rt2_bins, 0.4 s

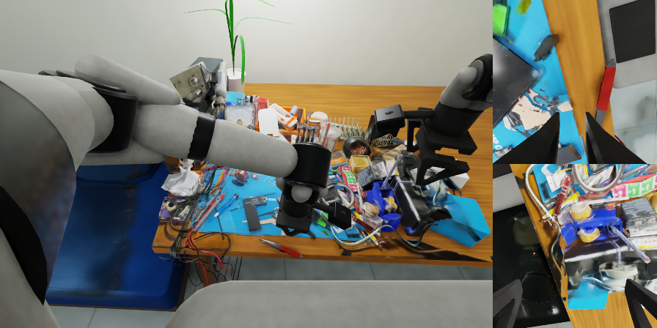R 391 -268 220, 0 0 -100, 97 -26 0, 89. L 347 -38 48, -2 0 -100, -96 27 2, 22. Base. Camera 65 62 561, 69 0 -72, 0 -100 0

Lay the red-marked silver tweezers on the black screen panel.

0 128 128 128 128 128 128 3 112 137 126 127 126 113 190 128 128 128
